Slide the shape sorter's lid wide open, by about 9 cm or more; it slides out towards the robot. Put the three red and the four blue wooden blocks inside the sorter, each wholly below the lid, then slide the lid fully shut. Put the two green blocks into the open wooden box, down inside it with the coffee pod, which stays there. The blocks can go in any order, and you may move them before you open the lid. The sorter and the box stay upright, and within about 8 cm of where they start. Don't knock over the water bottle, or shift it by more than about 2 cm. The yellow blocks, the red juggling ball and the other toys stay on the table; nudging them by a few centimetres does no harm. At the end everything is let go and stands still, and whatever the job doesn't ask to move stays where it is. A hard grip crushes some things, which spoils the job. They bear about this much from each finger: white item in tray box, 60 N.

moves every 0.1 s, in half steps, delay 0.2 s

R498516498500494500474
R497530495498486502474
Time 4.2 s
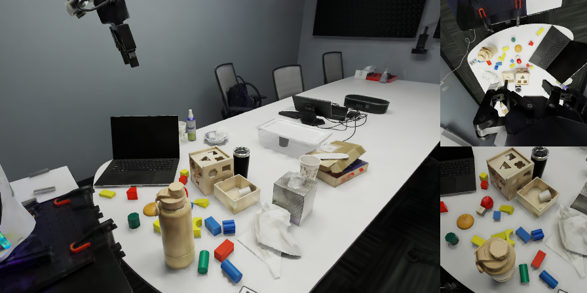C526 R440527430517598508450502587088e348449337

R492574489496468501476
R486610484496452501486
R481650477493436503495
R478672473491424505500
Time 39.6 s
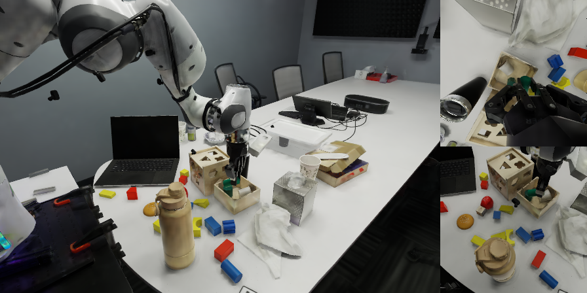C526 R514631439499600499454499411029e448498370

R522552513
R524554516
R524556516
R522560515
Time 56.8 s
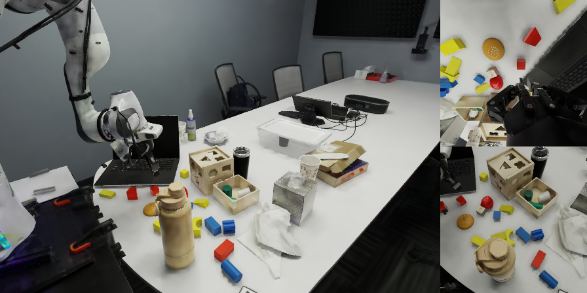C526 R438633462517598511442501582013e397475414

R654410570492504515500
R641422577492506517500
R634428582492506517500
R630452583492506517500
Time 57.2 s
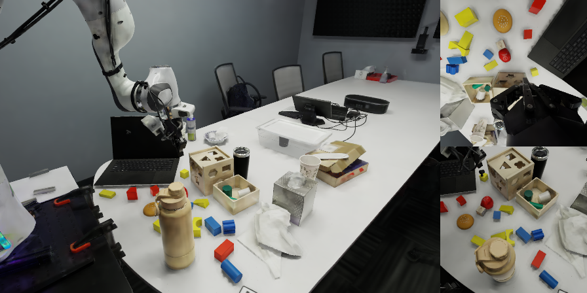C526 R463616470510599506445501584000e412471400

R630476581492508517500
R615522571494506511500
R602560561497504506500
R574580547
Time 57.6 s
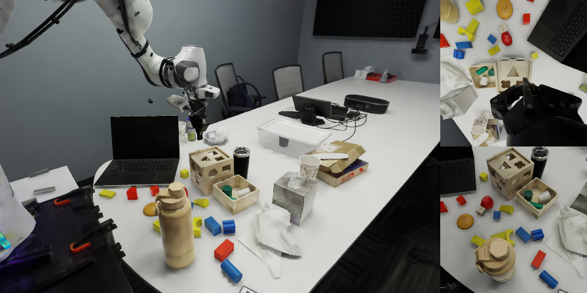C526 R482604479502600501447500585000e419476399

R552580534
R533556523
R522532515
R517512508
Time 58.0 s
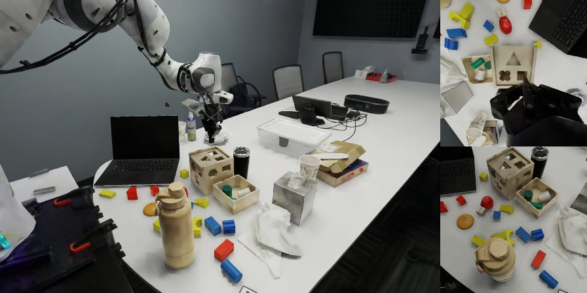C526 R492612485500600501448499585000e426488404

R511504506
R508502503
R506506501
R504508501
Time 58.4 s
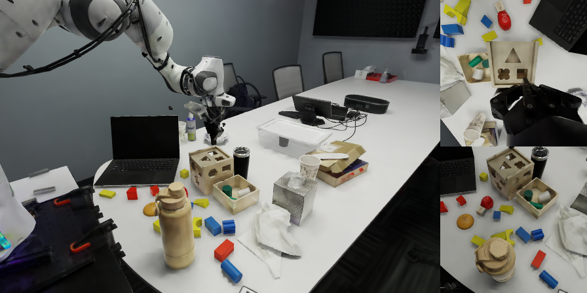C526 R494614486499600501448499586000e427492405

R504508501
R502506500
hold
hold
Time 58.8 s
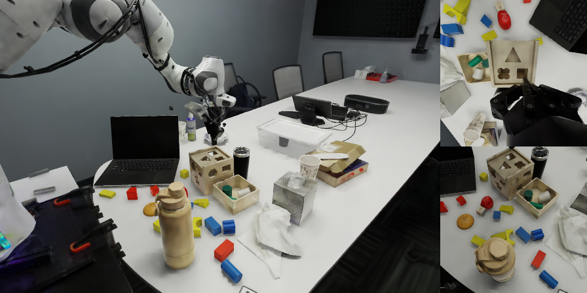C526 R494615487499600501448499586000e427493405

R502498498
R503498496
R503498496
R503498496
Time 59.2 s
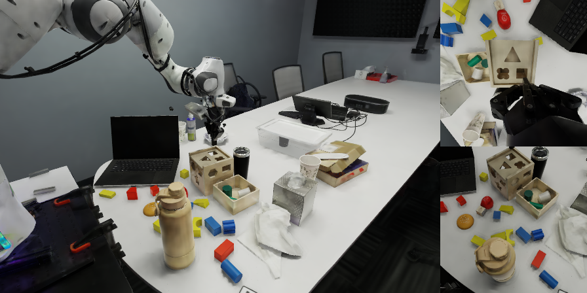C526 R494615487499600501448499585000e427493406

hold
hold
hold
hold
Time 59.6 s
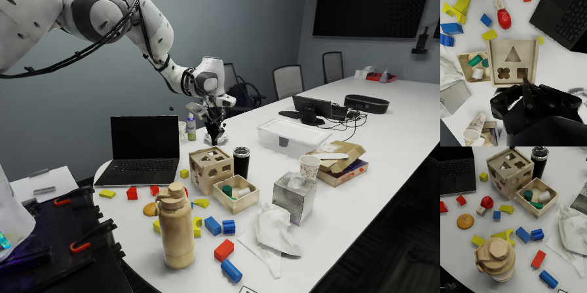C526 R494615487500600500448500586000e427493406

R498508498
R498516498
R498528498
R498538500
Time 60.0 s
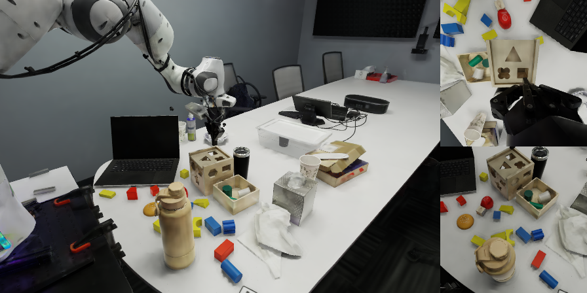C526 R494615487500600500449500586000e427494406

R500546502
R503548505
R507548509
R508548511
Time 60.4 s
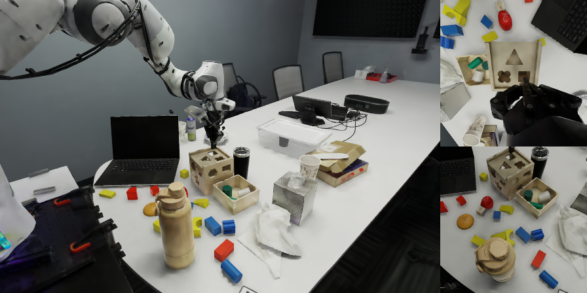C526 R493620485499600498449501586000e428495406

R505542511
R499538508
R484526498
R469514488
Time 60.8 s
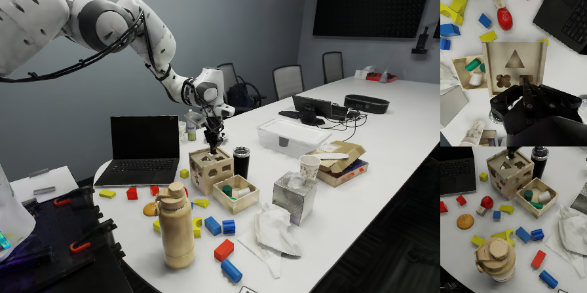C526 R492625485498600498449501586000e428498407

R455508477
R444498468
R437490461
R432484454
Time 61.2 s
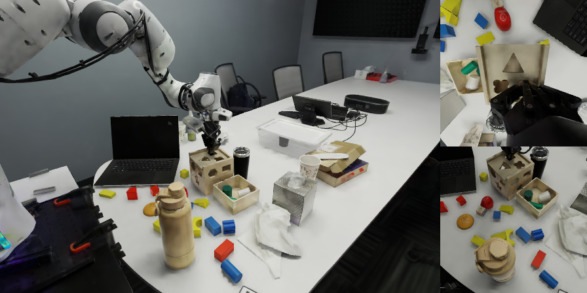C526 R489629484499600499449501586000e428498408

R439474457
R449464462
R467450473
R482438481
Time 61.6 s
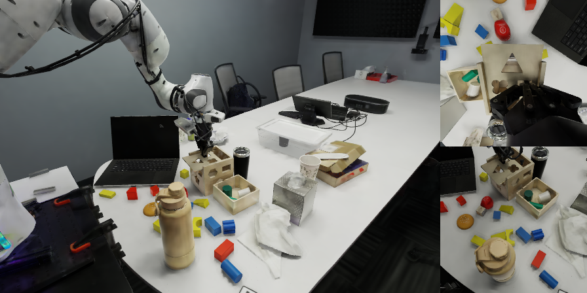C526 R482629480499600499449501586000e426492406

R501442490
R515448494
R537466497
R557480500
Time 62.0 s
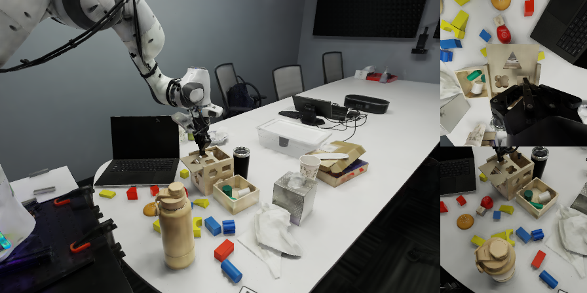C526 R482622480501600500449501586000e424487405

R576490507
R585500514
R572520516503494505500
R554536516503494505500
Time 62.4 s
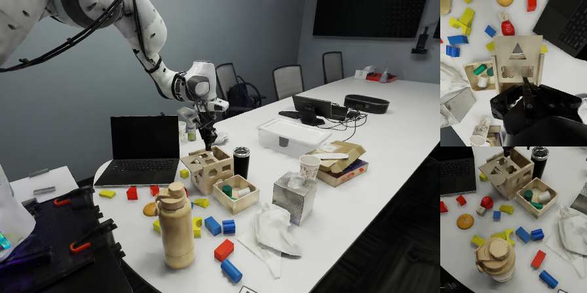C526 R489617479502600498451502587000e425487404

R533552513503494505500
R519560511503494505500
R507558507503494505500
R502554502505494505500
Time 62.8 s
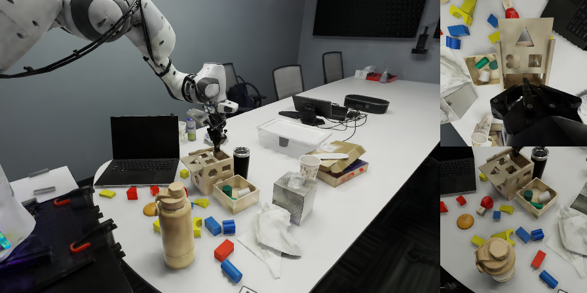C526 R497621479502600498451503587000e428494405

R489536494506494503500
R477522489506494501500
R466510483508494501500
R455502475508494501500
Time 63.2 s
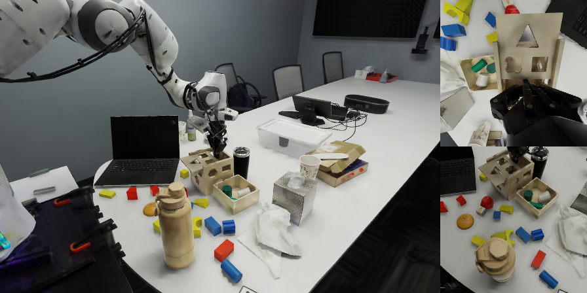C526 R496628478500600497450503587000e430498406

R444496468506496501500
R439488463506496501500
R433484460506496501500
R431482460
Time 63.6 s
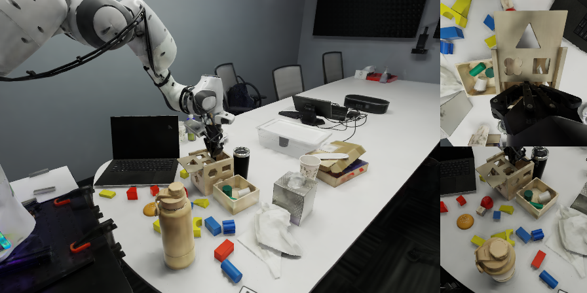C526 R492630477500600498450502586000e429496405

R435482460
R438482465
R453484473
R466484481
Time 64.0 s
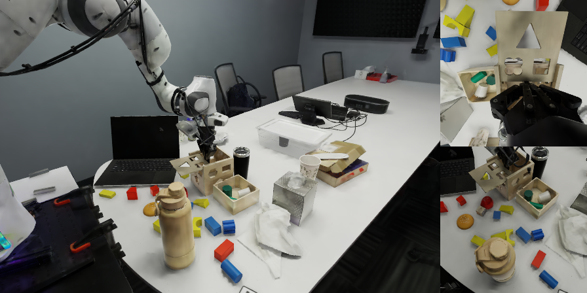C526 R485630472499600498448501586000e427490404

R477486489
R483488492
R485490494
R486490496
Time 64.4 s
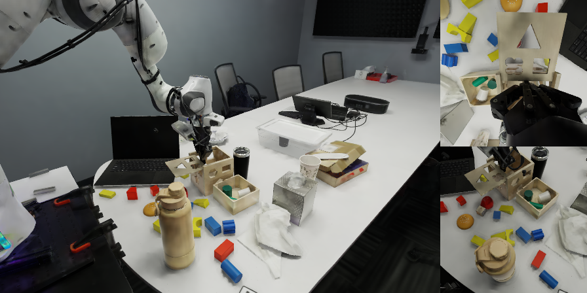C526 R482629470499600498448501585000e426487403

R487490494
R491492495
R492496497
hold
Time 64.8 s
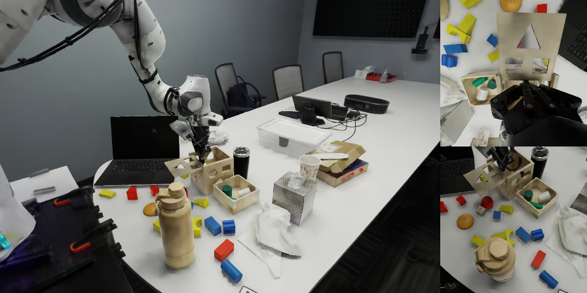C526 R481628470500600500448500585000e425486402

hold
hold
R502504502
R502504502
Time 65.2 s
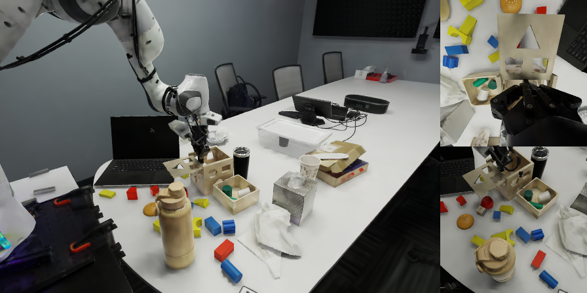C526 R480627469500600500448500585000e425484402

R502504502
R500504502
R500504502
R500504502
R500504502
R500504502
R500504502
R500504502
R502504502
R502504502
R502504502
R502502502
R504500503
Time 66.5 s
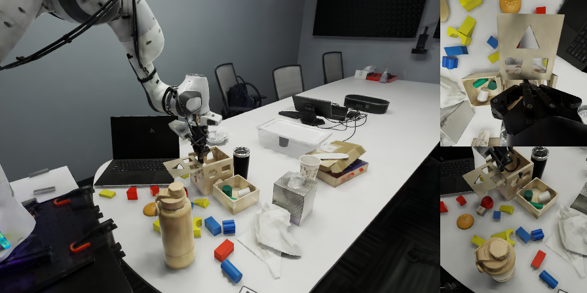C526 R480628469500600500449500586000e425485401

R504500503
R504500503
R504498503
R504498503
R504496503
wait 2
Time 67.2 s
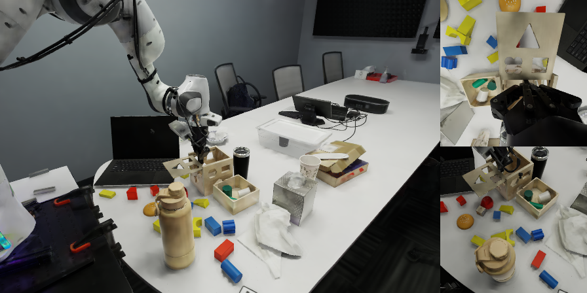C526 R480628469500600500449500586000e425485402

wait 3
R495488493
R492474489
R495440489
R502404488
R506384475
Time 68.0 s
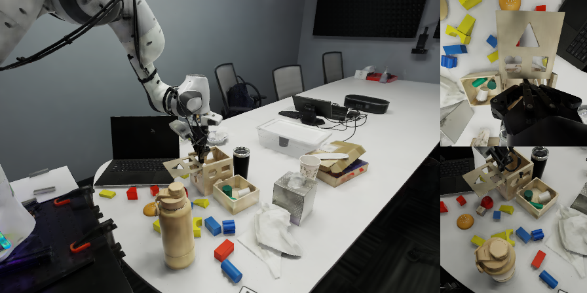C526 R481627470500600501448499586000e425484401

R506376456
R509404422493496505540
R509436394490492511540
R517482363486488514540
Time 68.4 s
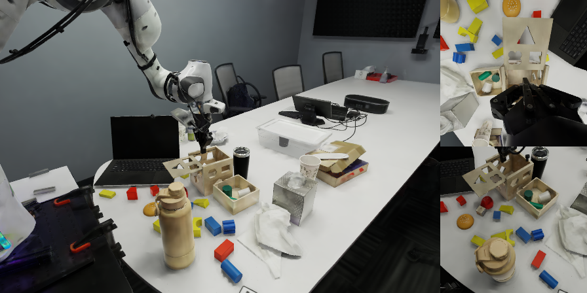C526 R484614469500600500448500585001e423478397

R524518344485486518540
R530542333485484520534
R534552331485482520526
R540558334485482518517
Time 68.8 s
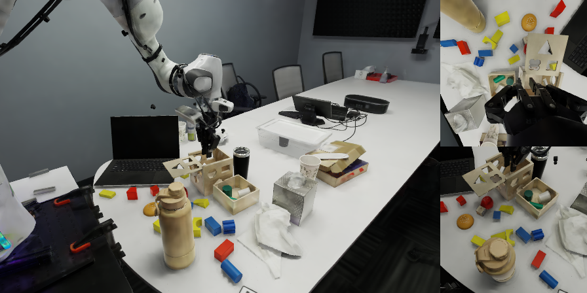C526 R488611450492599493443501582032e425474390

R541562338483482518509
R545562341484480516500
R553562342482480516500
R557560342482480516500
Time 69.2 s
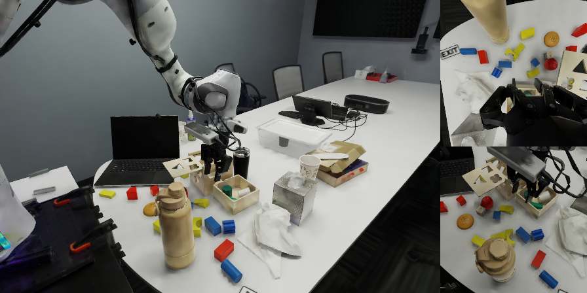C526 R494620425482597485436500577054e431477384

R561562343482480516500
R558564359484482514500
R554566374484484510500
R543556411489488505500
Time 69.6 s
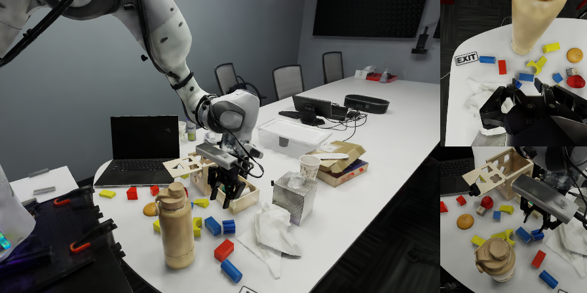C526 R500628401474594477430498571054e438484379

R533546440492492501500
R523526469492494499500
R518510484494496497500
R515500492495496495500
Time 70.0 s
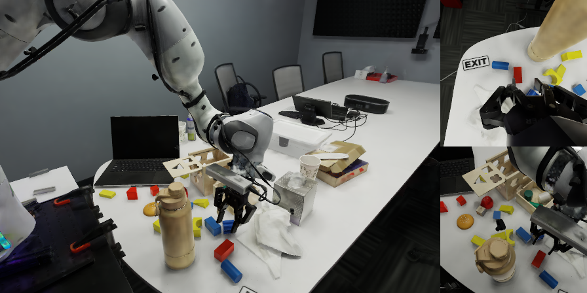C526 R505637387471592473427497568054e444492376

R513496492495496495500
R512496490494496497500
R510496489494496497500
R507498491494498497500
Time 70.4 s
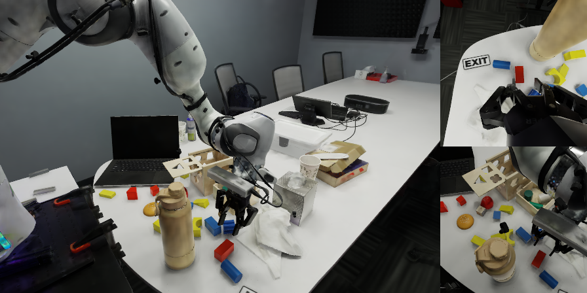C526 R506638387471592472427497568054e444494376

R503498494
R501500496
hold
hold
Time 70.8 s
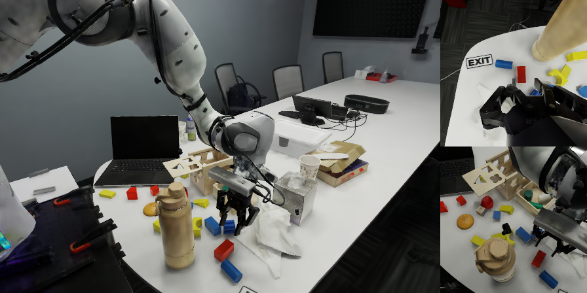C526 R507638386472591471425499566054e444494376

hold
hold
hold
hold
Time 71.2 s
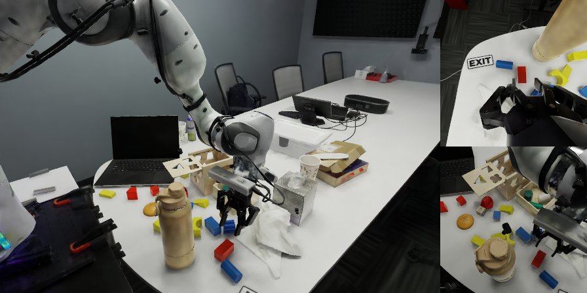C526 R507638386473591470426500567054e444494377

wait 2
R504512499500498500500
R508524497500496500500
R503542492
R500558488502494500500
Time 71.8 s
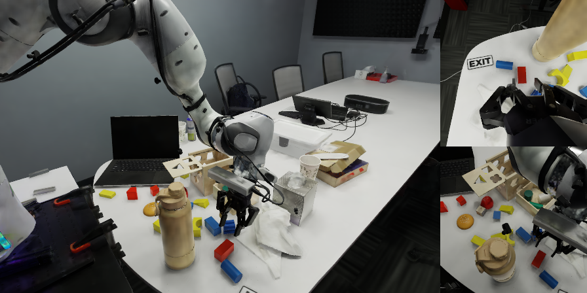C526 R507638385472591469426500567054e444494377

R496564485
R496568485505496497500
R499560490505496497500
R501550492505498497500
